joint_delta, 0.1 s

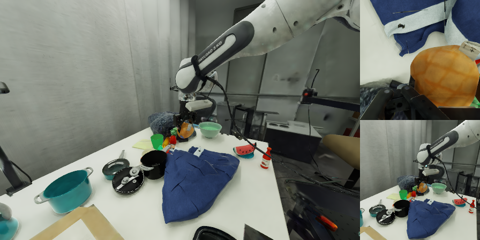R joints -1 36 -13 -86 9 126 5, 716 -145 151, 8 -2 -100, 36 93 1, 73. Camera 429 357 410, 50 -80 -33, -85 -53 -1

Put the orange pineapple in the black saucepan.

R528477505467497518528460
